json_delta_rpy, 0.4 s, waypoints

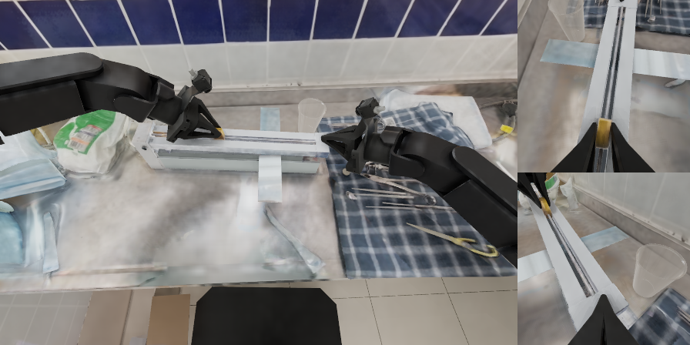R 546 -119 100, 51 77 -38, 84 -55 1, 0. L 552 126 120, 9 -71 -70, -99 -13 0, 15. Base. Camera 220 24 503, 51 1 -86, 1 -100 -1

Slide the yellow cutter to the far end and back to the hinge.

{"right": {"position": {"x": -5.7, "y": 2.8, "z": -9.9}, "rotation": {"roll": -0.8, "pitch": 0.4, "yaw": 0.4}}, "left": {"position": {"x": 1.5, "y": 53.8, "z": 2.0}, "rotation": {"roll": 0.5, "pitch": -0.5, "yaw": 0.4}, "grip": 0.09}}
